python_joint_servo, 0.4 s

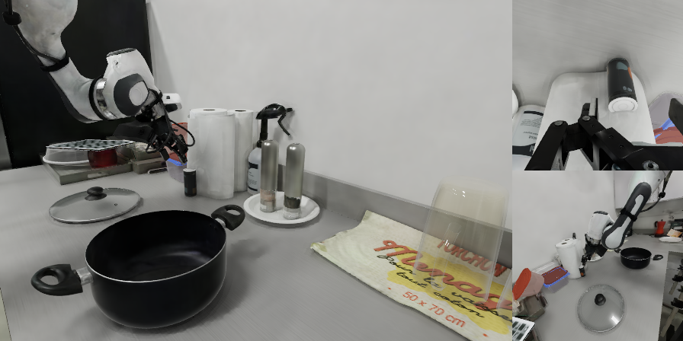R joints 8 42 6 -103 -21 171 17, 727 206 138, 42 12 -90, -26 97 1, 69. Camera 281 -612 397, 67 68 -30, 72 -69 2
arm.servo_j([0.142, 0.731, 0.107, -1.791, -0.368, 2.981, 0.300])
arm.gripper.move(0.069)

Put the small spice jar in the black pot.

arm.servo_j([0.167, 0.792, 0.080, -1.721, -0.373, 2.995, 0.315])
